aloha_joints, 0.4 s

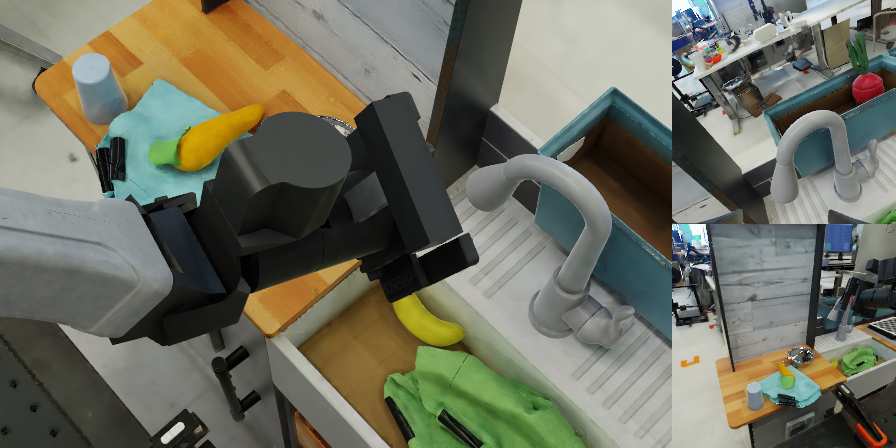R joints -11 139 84 37 1 19, 618 -103 188, 93 -19 -32, -29 -91 -31, 74. Camera 328 -326 822, 30 36 -88, 76 -64 0
[-0.185, 2.426, 1.463, 0.642, 0.011, 0.333, 1.00]

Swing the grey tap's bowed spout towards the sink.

[-0.186, 2.602, 1.710, 0.524, 0.032, 0.347, 1.00]
